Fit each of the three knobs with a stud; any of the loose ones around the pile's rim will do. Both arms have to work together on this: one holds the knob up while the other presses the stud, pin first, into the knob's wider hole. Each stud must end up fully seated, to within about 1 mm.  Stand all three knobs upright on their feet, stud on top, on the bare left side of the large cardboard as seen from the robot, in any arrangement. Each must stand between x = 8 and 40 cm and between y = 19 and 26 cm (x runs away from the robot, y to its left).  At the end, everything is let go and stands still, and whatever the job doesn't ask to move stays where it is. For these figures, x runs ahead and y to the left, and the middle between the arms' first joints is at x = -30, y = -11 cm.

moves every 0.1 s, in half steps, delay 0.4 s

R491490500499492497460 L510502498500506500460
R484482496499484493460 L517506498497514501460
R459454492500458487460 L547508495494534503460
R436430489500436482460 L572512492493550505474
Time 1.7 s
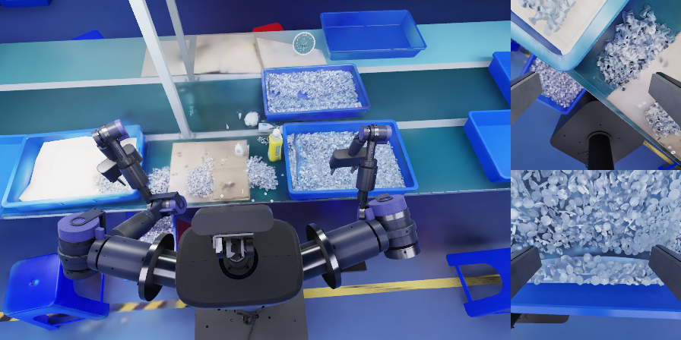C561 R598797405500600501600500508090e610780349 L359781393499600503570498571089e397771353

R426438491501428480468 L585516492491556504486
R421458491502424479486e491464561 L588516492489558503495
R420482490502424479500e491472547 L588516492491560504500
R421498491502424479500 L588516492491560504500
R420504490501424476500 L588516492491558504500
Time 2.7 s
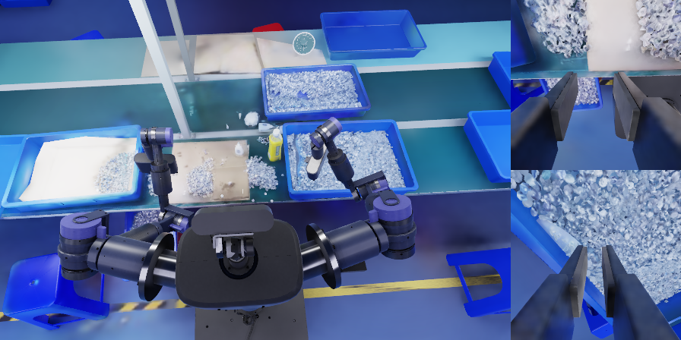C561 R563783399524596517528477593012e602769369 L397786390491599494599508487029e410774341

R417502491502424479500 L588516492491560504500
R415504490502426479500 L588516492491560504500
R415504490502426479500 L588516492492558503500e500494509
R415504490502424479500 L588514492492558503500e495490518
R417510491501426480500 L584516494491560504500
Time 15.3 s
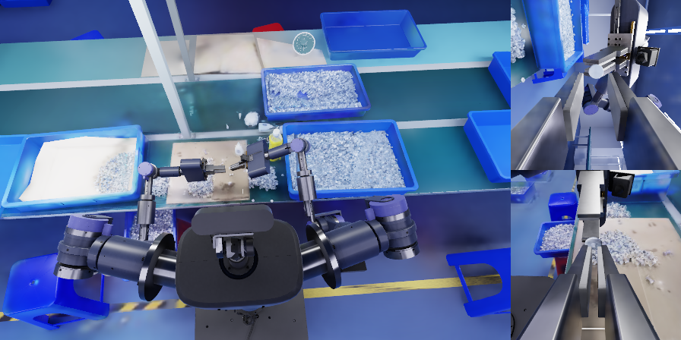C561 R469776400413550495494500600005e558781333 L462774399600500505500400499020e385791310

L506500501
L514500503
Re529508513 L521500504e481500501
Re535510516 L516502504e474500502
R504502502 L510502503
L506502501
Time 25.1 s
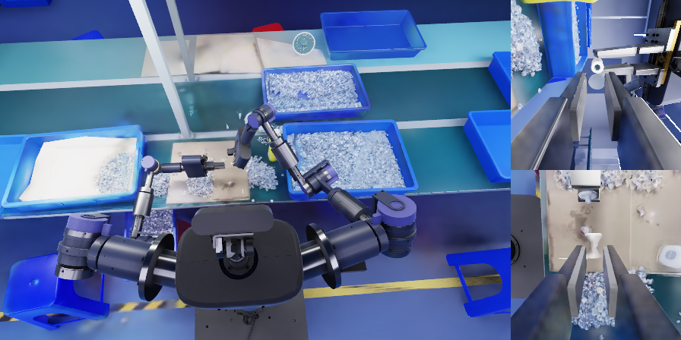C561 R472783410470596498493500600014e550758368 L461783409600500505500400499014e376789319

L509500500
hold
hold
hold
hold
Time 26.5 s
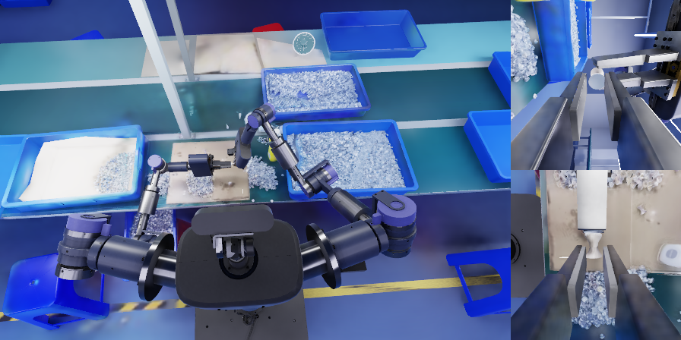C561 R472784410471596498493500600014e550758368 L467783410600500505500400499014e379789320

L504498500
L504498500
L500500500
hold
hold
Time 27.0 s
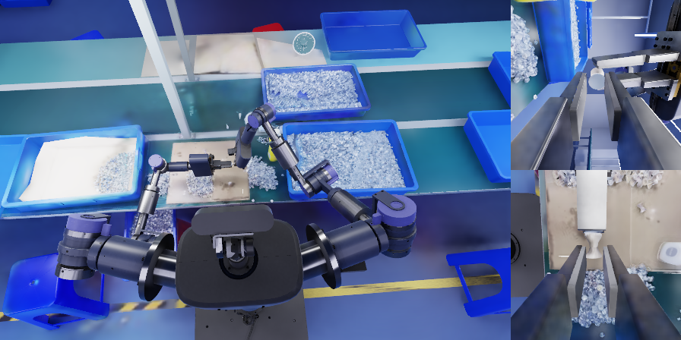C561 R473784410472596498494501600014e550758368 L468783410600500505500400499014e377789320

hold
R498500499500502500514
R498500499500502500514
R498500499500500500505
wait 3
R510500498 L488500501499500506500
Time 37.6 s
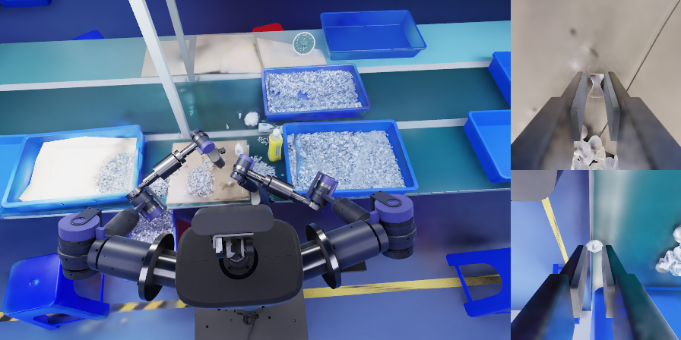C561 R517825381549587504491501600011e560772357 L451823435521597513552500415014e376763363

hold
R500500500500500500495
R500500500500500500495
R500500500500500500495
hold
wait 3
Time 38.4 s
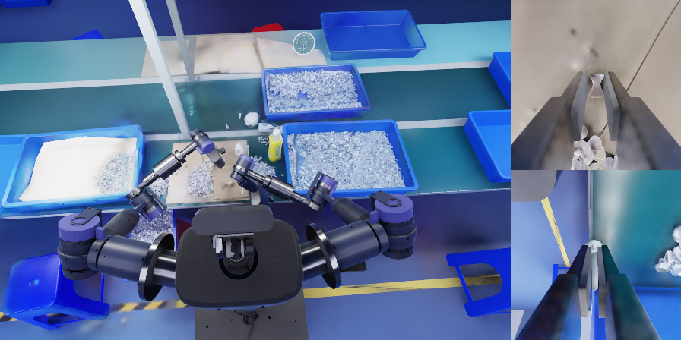C561 R517825381549587504491500600004e560772357 L451823435521597513552500415014e376763363

R500502500500500500507
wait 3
R500488500499500506500 L500488500
R498478499500500513500 L500474500
R492448507499500533500 L508446489500508500500
R486420513497502550500 L518422478500518500500
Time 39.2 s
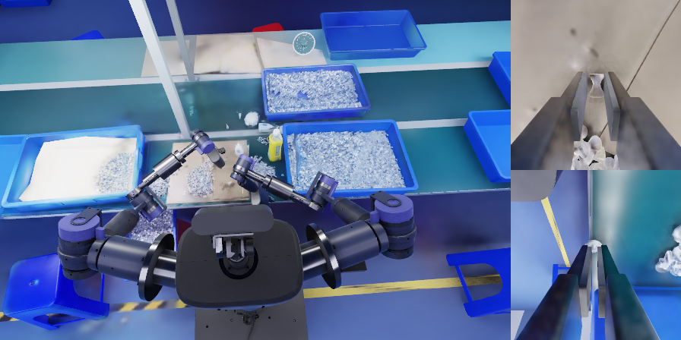C561 R517824381548587504491500600005e562773358 L451823435521597513552500415014e376762363

R475412530495502554500 L541446451500538500500
R464416542495500554500 L561476426501556498500
R458420546497502553500 L559510425500554500500e525514486
R457422548497502550500 L550532438500546500500e527518483
R465436538497502541500 L531548462500526500500
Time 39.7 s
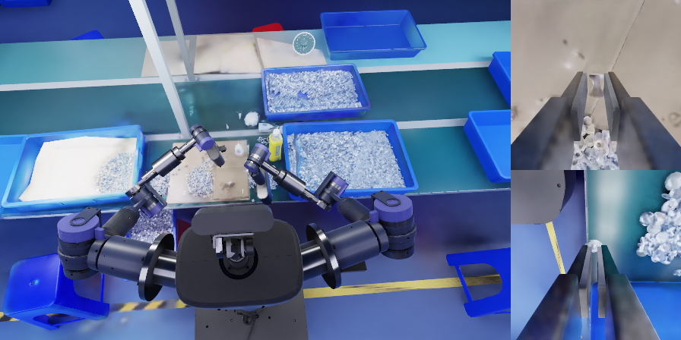C561 R512808385514599501491500600005e570774360 L457810428523597508533500406014e377761364

R473450531497502532500 L513552484500510500500
R485472517500500518500 L503536495
R494486508500500509500 L501518498
R496496503 L500508500
hold
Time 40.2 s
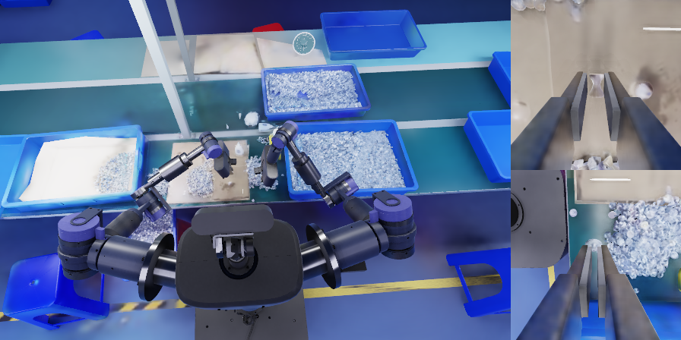C561 R503792395478597498492500600005e574773362 L465818416524597502505501400014e381763363

hold
hold
L503500499500500500514
L500500500500500500506
hold
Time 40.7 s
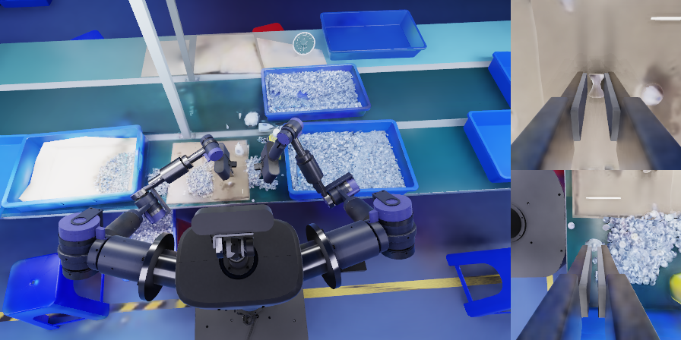C561 R502790396474596498493500600005e575773362 L465821416524597502505500400014e381764362

hold
hold
hold
hold
R497498501501500503500 L500484500
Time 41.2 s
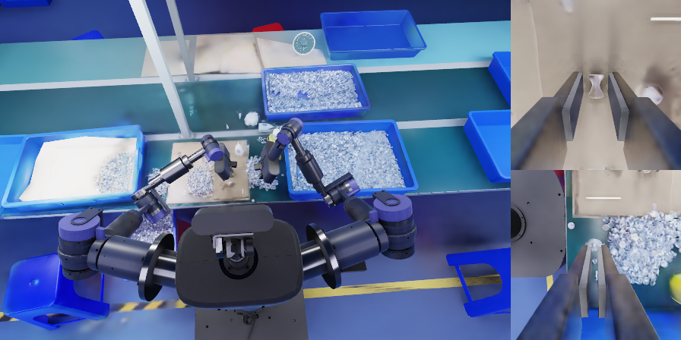C561 R502790396474596498492500600005e575773362 L466821416524597502505500400020e381764362

R492494503499500506500 L500470500
R478488504498500517500 L497436496494494495500
R465482507498500526500 L495406493488486489500
R462482507498502530500 L488414485470470475500
R461480509497502532500 L481432476456458464500
R460480508497500532500 L473444470448450457500e468546454
R461480507498500530500 L472450467445448453500e471560435
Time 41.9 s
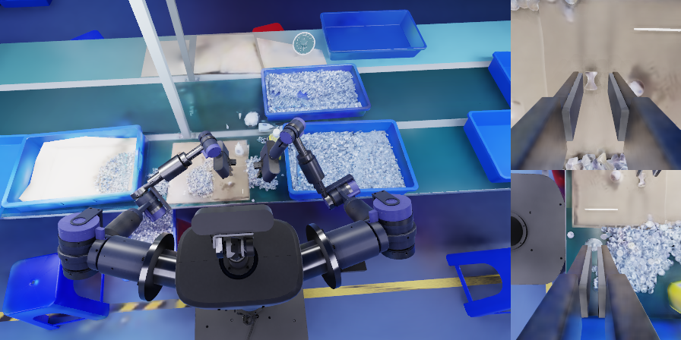C561 R498788397463593497492500600005e575775360 L465809415528596498509495401020e379764362

R461480507498502530500 L472454467445446453500
R459480506497502532500 L473452466445446453500
R459482506496500529500 L472452467444448453500
R460484504497500528500 L471454469444448453500
R458486503498502526500 L475454469446448452500
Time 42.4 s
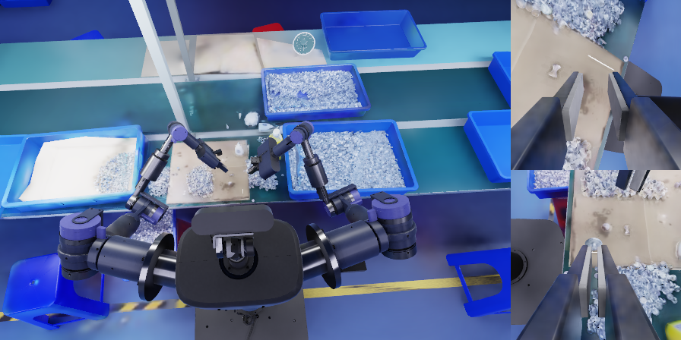C561 R487782399437578497493499600005e576779353 L459793407567571480538443427020e373773351

R457490500496502525500 L478456468448448453500e537556359
R455490499497500523500 L512464477460464452500e564538382
R458492498498500521500 L546472486473478452500
R470494498499500515500 L547480495486490466500
R483496498498500508500 L535490498497496480500
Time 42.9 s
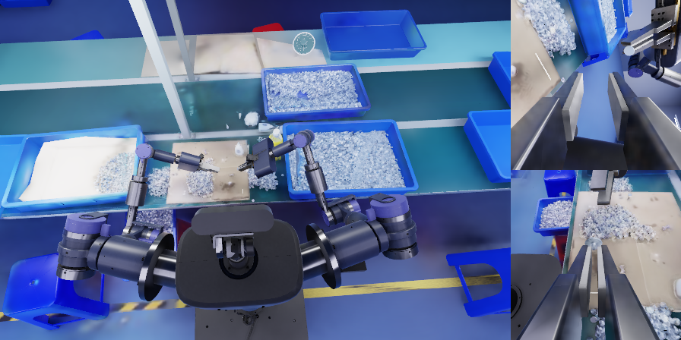C561 R476778401420559495494500600005e574782345 L453779400596526496525404486020e372787325

R494498499 L518496500500498491500e502500492
L504500500e488500498
L498502499
hold
hold
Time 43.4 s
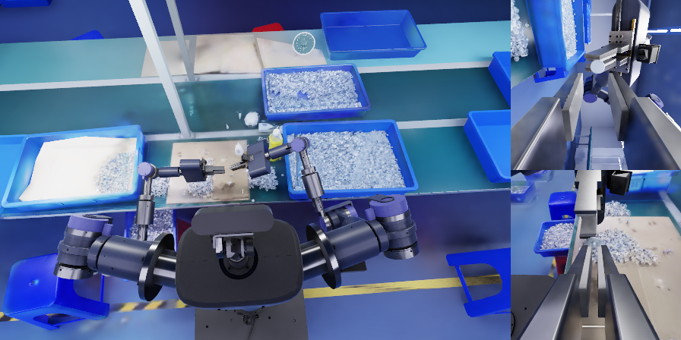C561 R469776400413550495494500600005e572784340 L462774398600499505499400499020e383791309

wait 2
R500500500500500500509 L504500502
L507500504
L517500507497500501500
L525500508e487498511
L522500505e481498510
L514502503
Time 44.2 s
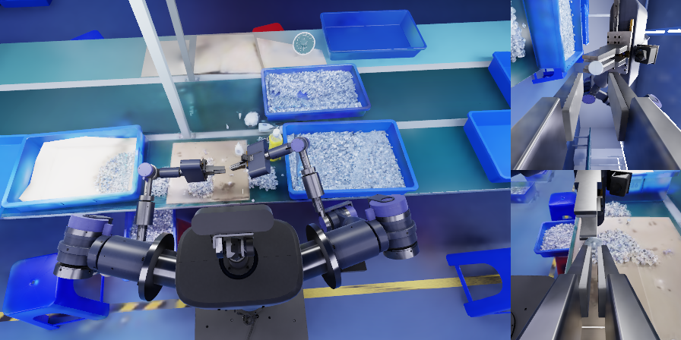C561 R469776400413550495494500600005e571784340 L462775398600499505500400499020e382791309

L508500502
L504500500
Le485500503
Le482500504
hold
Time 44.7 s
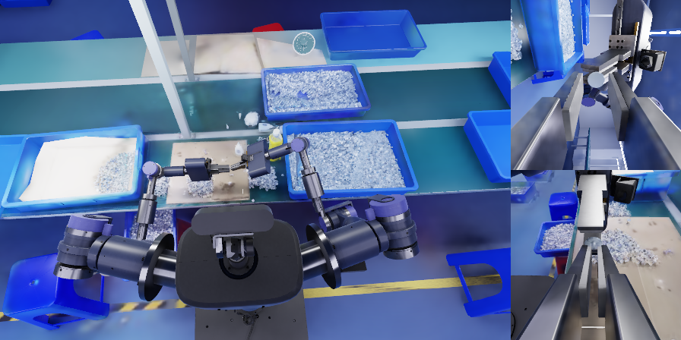C561 R469776400413550495494500600005e571784340 L467775400600500505500400500020e381791310

hold
hold
hold
hold
hold
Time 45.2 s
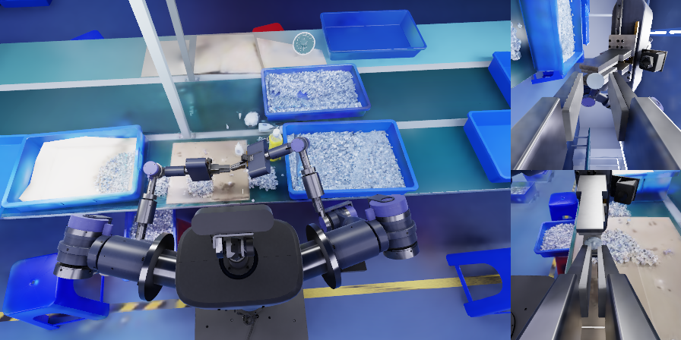C561 R469776400413550495494500600005e571784340 L467775399600500505500400500020e379791311

hold
L497500501
L496500500
L496500500
L496500500e480500503
Le478498504
L496502500
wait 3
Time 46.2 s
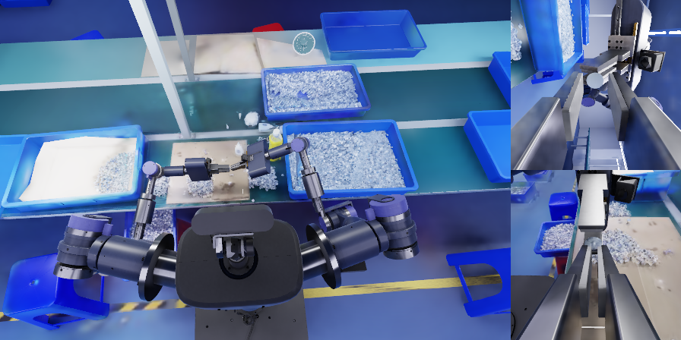C561 R469776400413550495494500600005e571784340 L466775400600500505500400500020e377791311

hold
L502500501
L503500499
L503500499
L503500499
hold
L502500501e486498506
Le486498506
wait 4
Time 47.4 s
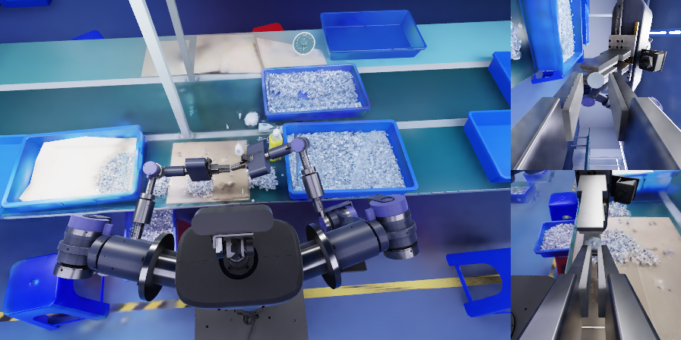C561 R469776400413550495494500600005e571784340 L467775400600500505500400500020e375791311

L500500500500500500495
L500500500500500500495
L500500500500500500491
L500498500500500500491
L500498500500500500493
L500500500500500500495
L500500500500500500495
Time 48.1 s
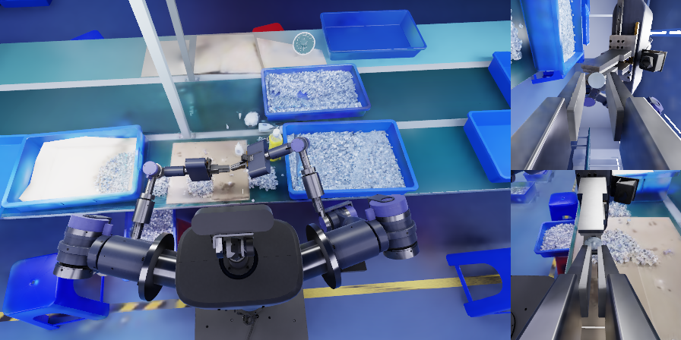C561 R469776400413550495494500600005e571784340 L467775400600500505500400500014e374791311

L500500500500500500505
hold
hold
hold
R500500500500500500514
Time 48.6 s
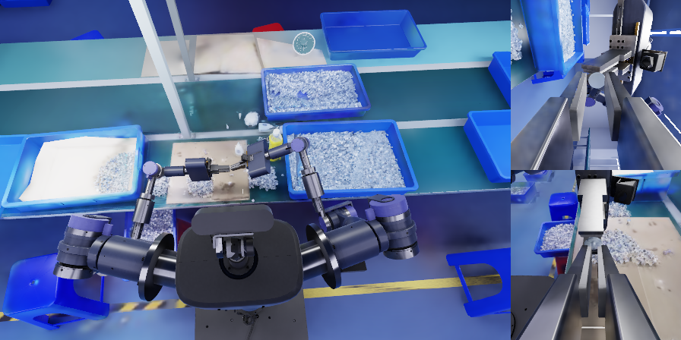C561 R469776400413550495494500600005e571784340 L467775400600500505500400500014e374791311

R500500500500500500510
hold
hold
hold
hold
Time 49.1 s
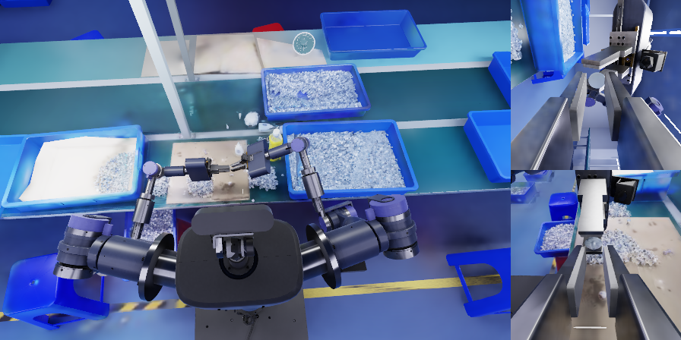C561 R469776400413549495494500600016e572784340 L467775400600500505500400500014e374791311

hold
R512502502 L496502503
R524504506 L491504504
R539518516501500489500 L479510510
R551532527501502480500 L469514516
R523560543502502465500 L464516517
R488584550503500450500 L464516517
R469588551504498444513 L463518519
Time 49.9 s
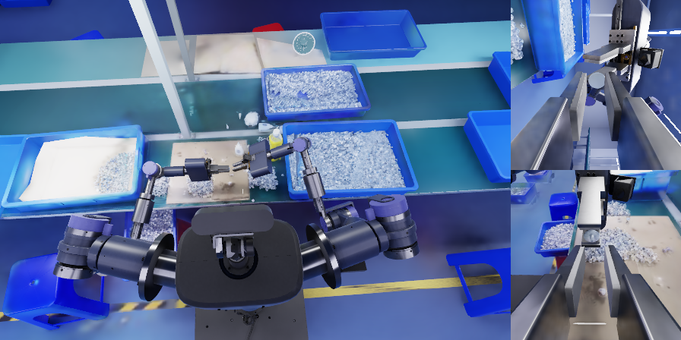C561 R473778401415552494493501600016e572783342 L465776400600500505500400500014e373791312

R464590551504500441513 L463516519
R465592536504500444500 L464516517
R467590521504498448500 L465516516
R477564510502498465500 L476510512
R484534501503500481500 L486506509
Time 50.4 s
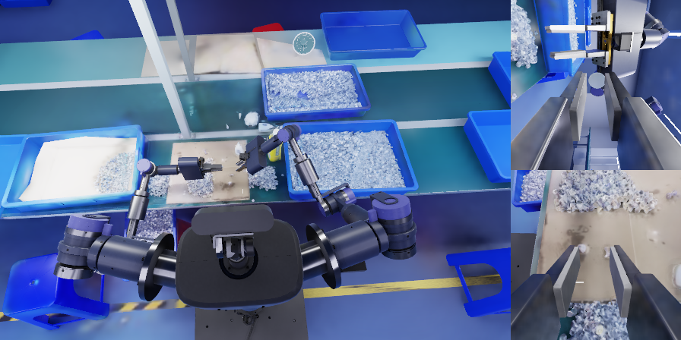C561 R472800414445583496495501600029e567774356 L456781405600500505500400500014e369790315

R493514501502500492500 L494502503
hold
hold
hold
hold
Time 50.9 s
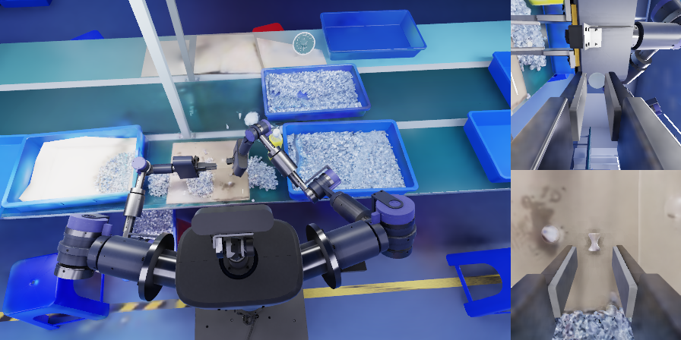C561 R467815416471596498494500600029e555764364 L450783407600500505500400500014e366789317

R500504500
R500510500
R498524499
R496536500
R496532498500502500500
R498524499
R498514499
R500506500
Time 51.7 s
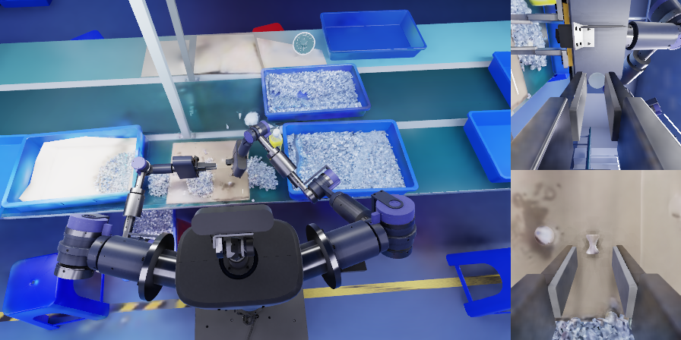C561 R467818417471596498494500600029e554764364 L450783407600500505500400500014e366789317

R500502500500500500495
R500500500500500500495
R500500500500500500491
R500500500500500500491
R500500500500500500491
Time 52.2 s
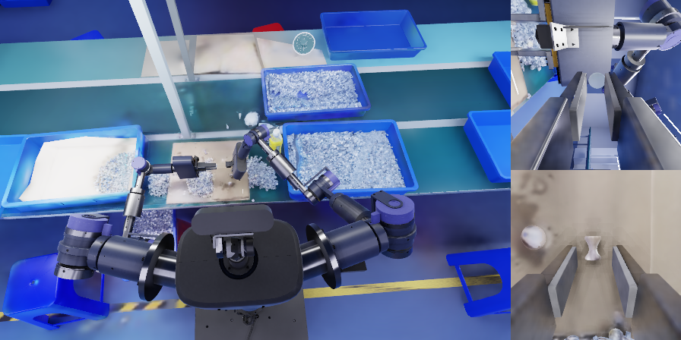C561 R466822416470595499495500600026e554765363 L450783407600500505500400500014e366789317

R500500500500500500492
R500500500500500500493
R500500500500500500494
R500500500500500500495
R500500500500500500495
